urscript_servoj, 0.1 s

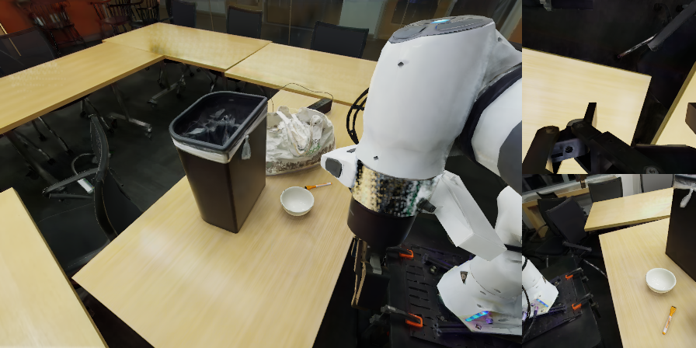R joints 10 -22 12 -125 17 104 16, 391 229 424, -6 20 -98, 0 98 20, 84. Camera 484 431 822, 21 -68 -70, -96 -28 -2
servoj([0.1817, -0.3786, 0.2022, -2.1752, 0.2897, 1.8156, 0.2812])
rq_move(0)

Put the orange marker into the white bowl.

servoj([0.1679, -0.4412, 0.1529, -2.2892, 0.2682, 1.8924, 0.1688])
